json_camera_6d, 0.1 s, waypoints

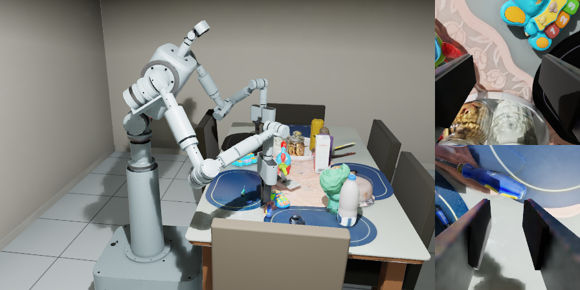R 202 218 1609, 0 94 34, 18 33 -93, 31. L 253 -46 2172, 1 94 34, -70 -24 67, 62. Base. Camera 853, 0 -94 -34
{"right": {"position": [0.202, 0.218, 1.609], "rotation": [0.983, -0.061, 0.172, 0.183, 0.333, -0.925], "gripper": 0.031}, "left": {"position": [0.253, -0.046, 2.172], "rotation": [-0.715, 0.244, -0.656, -0.699, -0.241, 0.673], "gripper": 0.062}, "base": [0.000, 0.000, 0.000]}

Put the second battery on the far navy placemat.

{"right": {"position": [0.164, 0.206, 1.673], "rotation": [0.940, -0.118, 0.319, 0.340, 0.323, -0.883], "gripper": 0.031}, "left": {"position": [0.253, -0.047, 2.172], "rotation": [-0.711, 0.241, -0.660, -0.703, -0.248, 0.667], "gripper": 0.062}, "base": [0.000, 0.000, 0.001]}
